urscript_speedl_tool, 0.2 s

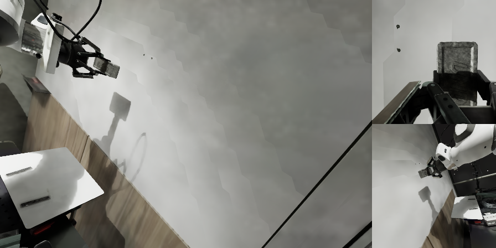R -308 79 619, 74 -1 67, 0 100 1, 50. Camera 522, 11 24 96, 90 -43 0

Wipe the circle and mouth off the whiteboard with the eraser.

speedl(in_tool([-0.001, 0.000, 0.001, 0.00, 0.00, 0.00]), a=5)
rq_move(227)
